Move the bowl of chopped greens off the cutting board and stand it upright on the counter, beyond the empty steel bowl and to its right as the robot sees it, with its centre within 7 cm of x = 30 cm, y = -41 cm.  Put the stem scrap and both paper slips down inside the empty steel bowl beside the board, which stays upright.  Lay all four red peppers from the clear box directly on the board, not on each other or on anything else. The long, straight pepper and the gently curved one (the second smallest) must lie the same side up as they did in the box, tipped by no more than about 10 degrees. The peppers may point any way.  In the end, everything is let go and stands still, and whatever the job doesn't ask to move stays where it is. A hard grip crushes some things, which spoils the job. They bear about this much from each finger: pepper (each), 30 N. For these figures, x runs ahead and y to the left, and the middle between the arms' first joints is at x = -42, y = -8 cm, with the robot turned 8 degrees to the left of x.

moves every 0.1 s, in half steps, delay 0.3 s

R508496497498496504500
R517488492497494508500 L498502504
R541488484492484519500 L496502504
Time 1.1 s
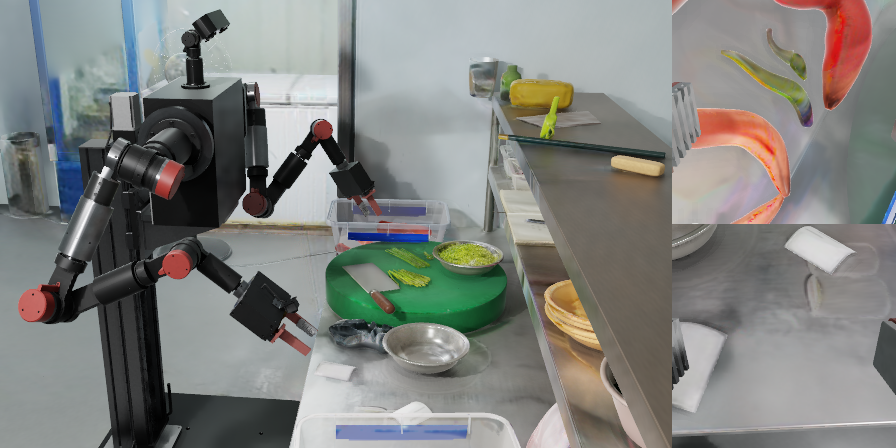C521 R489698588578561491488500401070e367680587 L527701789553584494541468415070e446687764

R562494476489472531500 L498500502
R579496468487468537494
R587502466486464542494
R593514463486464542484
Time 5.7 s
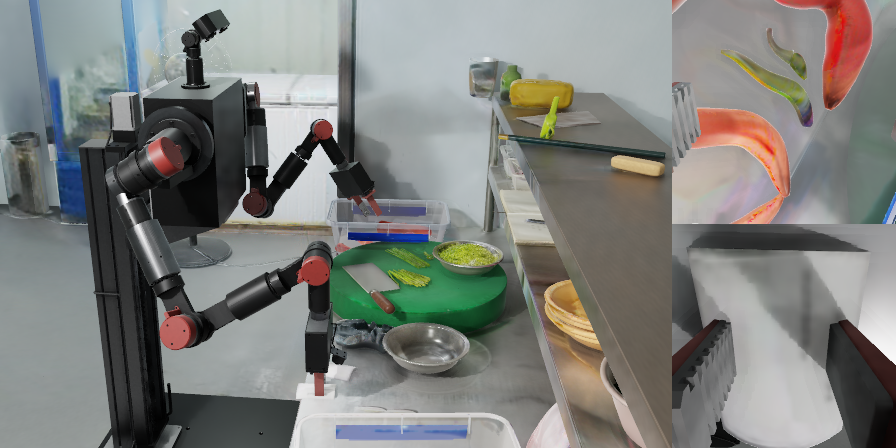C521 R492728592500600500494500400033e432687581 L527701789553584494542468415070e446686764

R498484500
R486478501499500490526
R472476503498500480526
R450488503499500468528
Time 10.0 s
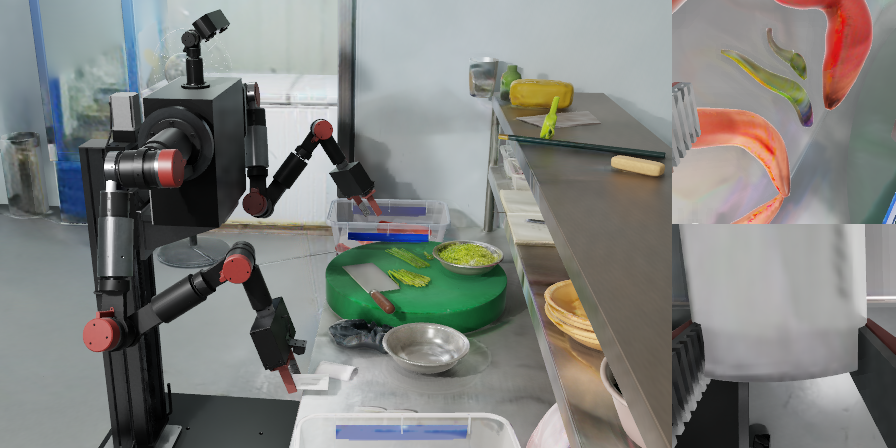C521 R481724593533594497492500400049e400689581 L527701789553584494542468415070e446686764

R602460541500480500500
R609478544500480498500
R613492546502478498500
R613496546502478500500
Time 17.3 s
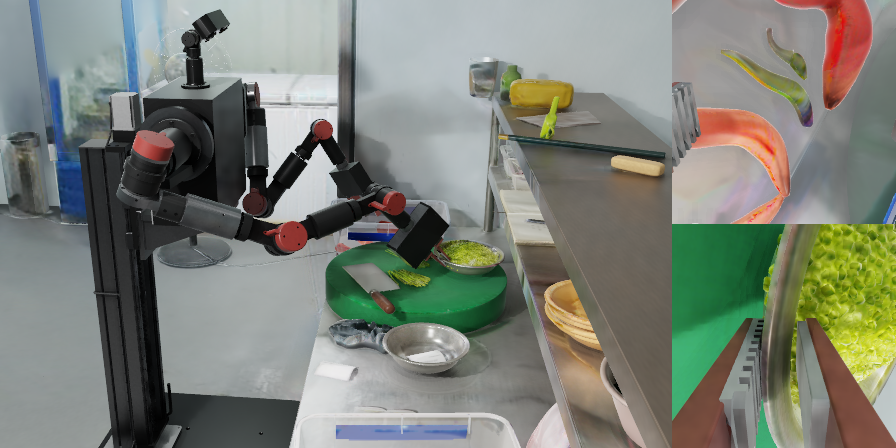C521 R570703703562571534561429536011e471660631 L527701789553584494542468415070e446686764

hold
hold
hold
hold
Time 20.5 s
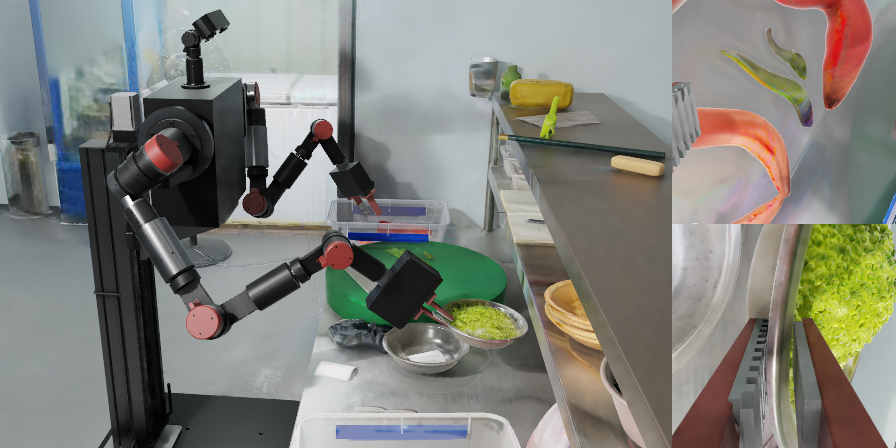C521 R561697607580560505560420503008e441683581 L527701789553584494542468415070e446686764

R493504400500512498492
R493522426498508500492
R495540448498508500492
R500558474
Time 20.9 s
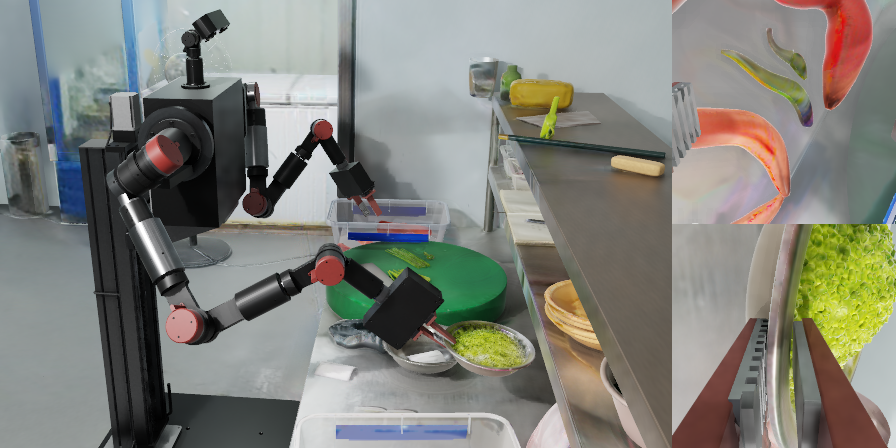C521 R559698584580560497560420496008e436682573 L527701789553584494542468415070e446686764

R499572494500500502492
R500566500e490504501
R500556502500500504492
R500540500501500506492
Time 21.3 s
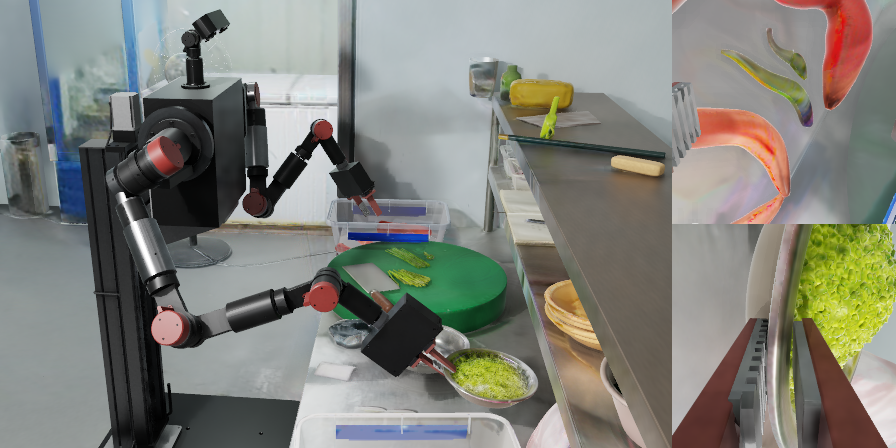C521 R558708574579561492560421494008e431682570 L527701789553584494542468415070e446686764

R502526502501498506492
R502516500
R500510500500500504492
R498506502500500504527
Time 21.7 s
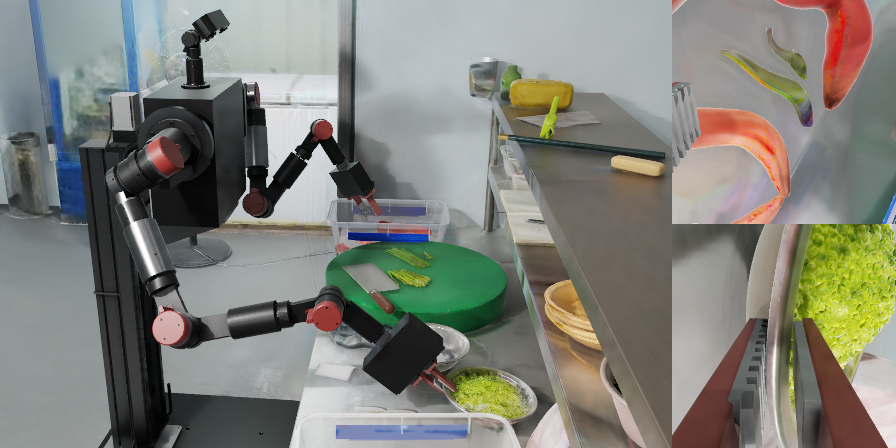C521 R559717574578562493562421494009e431683571 L527701789553584494542468415070e446686764

R498504500500500502526
R500500500500500500519
R500498500500500500506
hold
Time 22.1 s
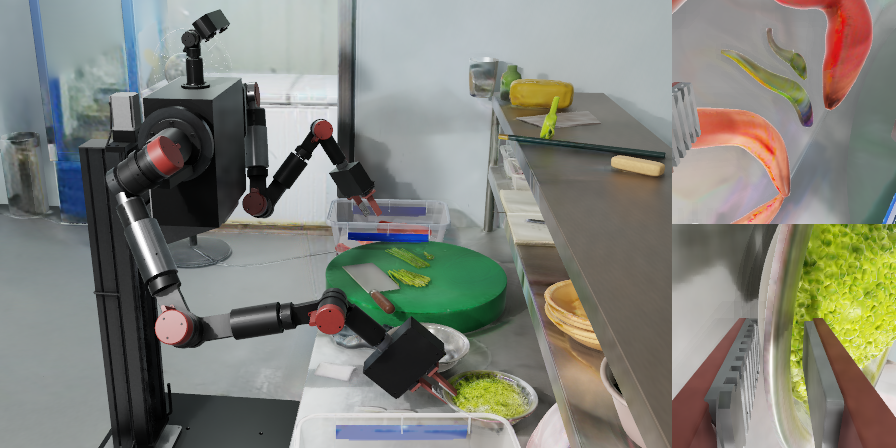C521 R558720574576565493565424494022e431683571 L527701789553584494542468415070e446686764

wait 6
R492492503
R482482502
R466468503502504500500
R450462507502506502500
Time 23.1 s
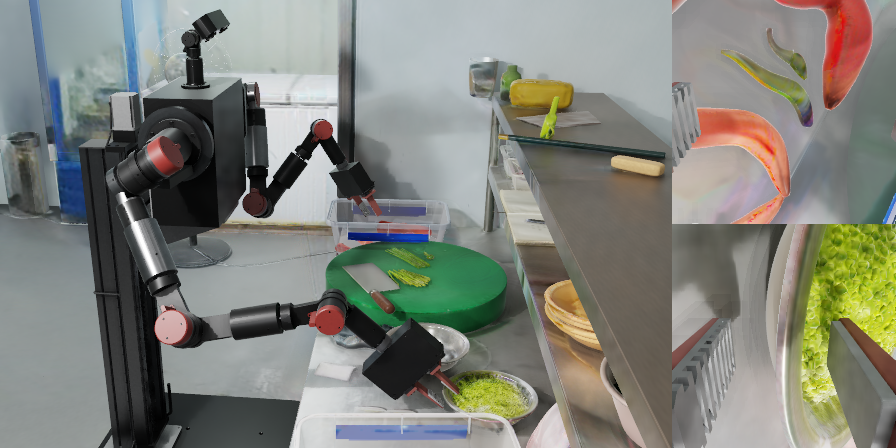C521 R558720574576565493565424494035e431683571 L527701789553584494542468415070e446686764

R449470515509518507500
R452482521515532511500
R456492528519540512500
R459500530521546514500
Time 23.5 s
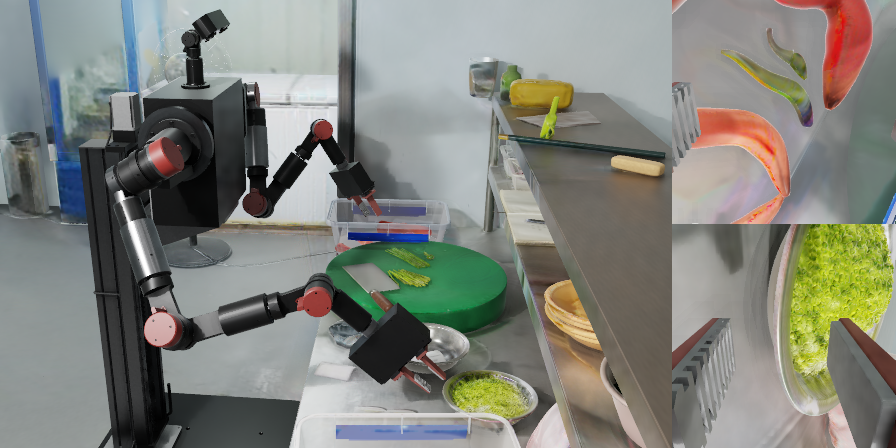C521 R550713576574566491565425488035e428684571 L527701789553584494542468415070e446686764

R459502532524546516500
R459500534524546516500
R459500536524548516500
R459500536524548516500
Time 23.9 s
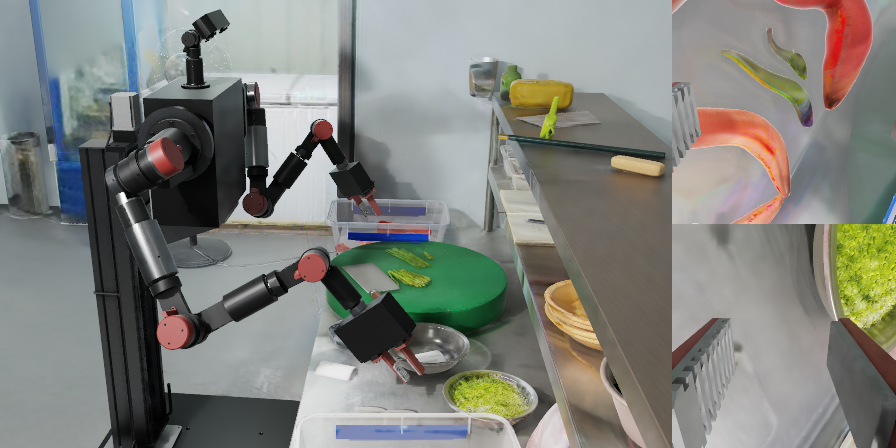C521 R540712581562576480564436456035e432687581 L527701789553584494542468415070e446686764

R457504538524546516500
R453508539525546514500
R452512541524548516500
R452512541524548516500
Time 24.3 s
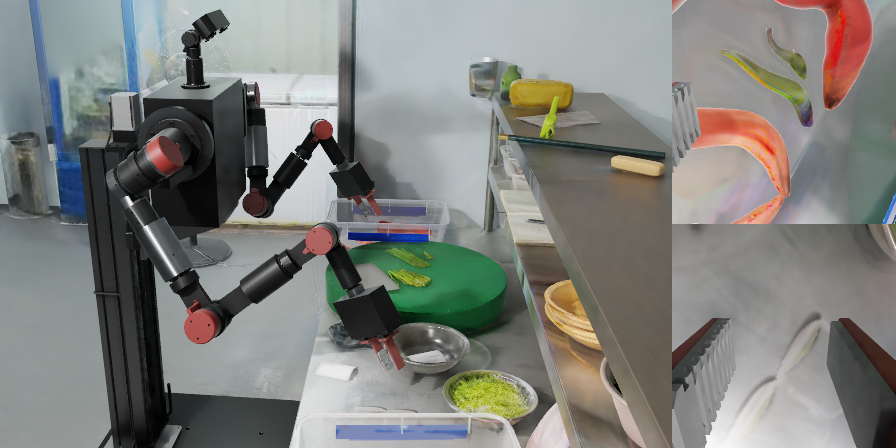C521 R531712588543586475548454425035e441687595 L527701789553584494542468415070e446686764

R450510543526546516500
R450512543524548516500
R452512543524548516500
R450512543526546516500
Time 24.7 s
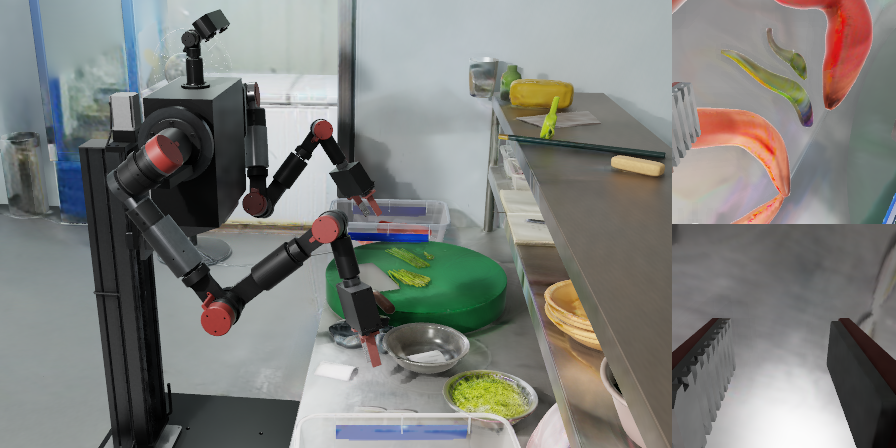C521 R520714597524595479519475405035e446685606 L527701789553584494542468415070e446686764

R453518539523542514500
R459524534519540512500
R470532525513528509500
R483538516509514505500
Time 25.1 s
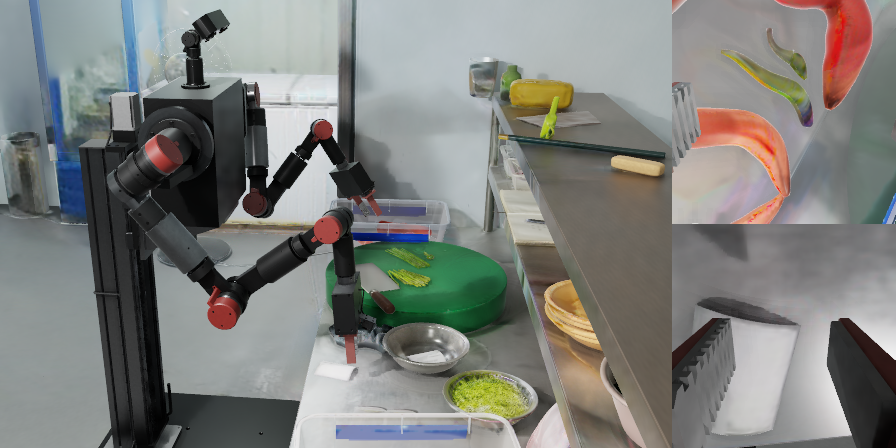C521 R509717605507599492485493401035e447684614 L527701789553584494542468415070e446686764

R493532507504506504500
R498522502
R498510500
hold
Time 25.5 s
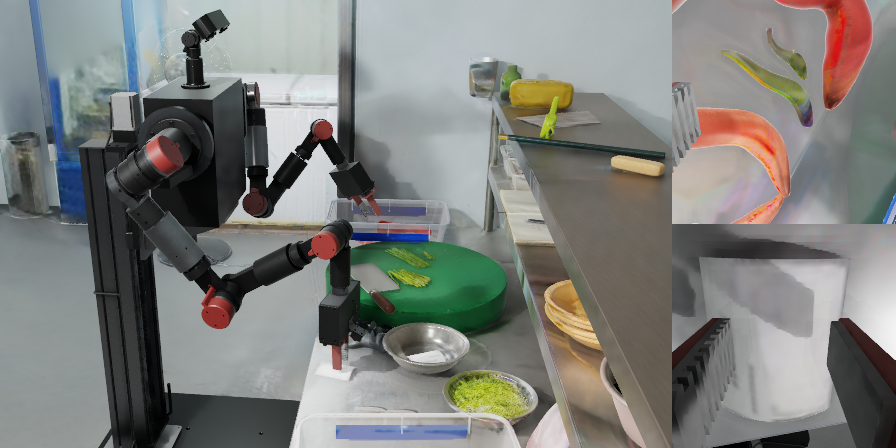C521 R503724610500600500467500405035e444685619 L527701789553584494542468415070e446686764

hold
hold
R500504502
R498508504
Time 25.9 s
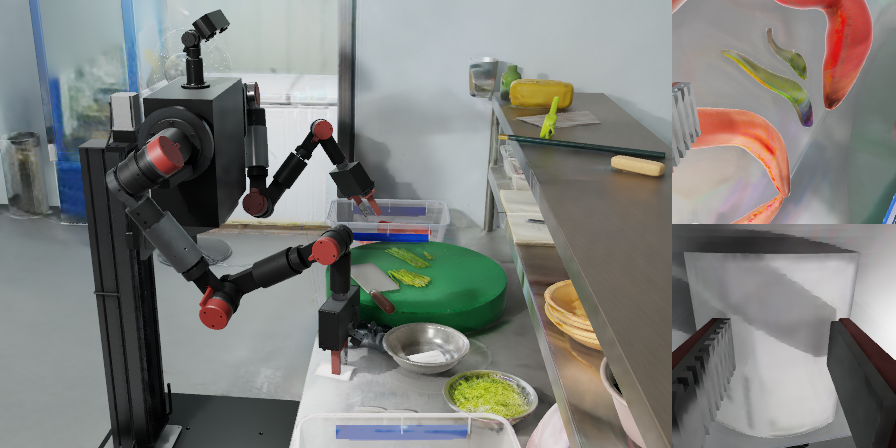C521 R503726610500600500467500405035e443686619 L527701789553584494542468415070e446686764

R498508504500498500500
R500508502
R488506505500490500500
R475502510500482500500
R457500516500474500500
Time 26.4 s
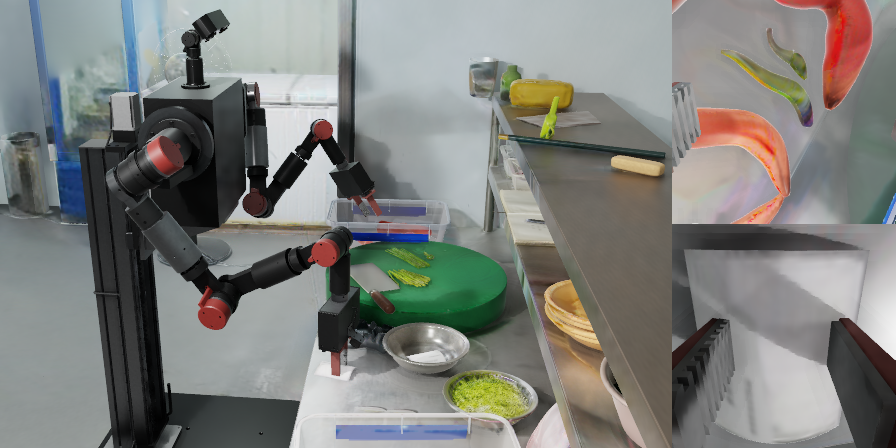C521 R503727610500600500467500405035e442686619 L527701789553584494542468415070e446686764

R444500519500466500500
R457502514500476500500
R473502509500488500500
R486492503
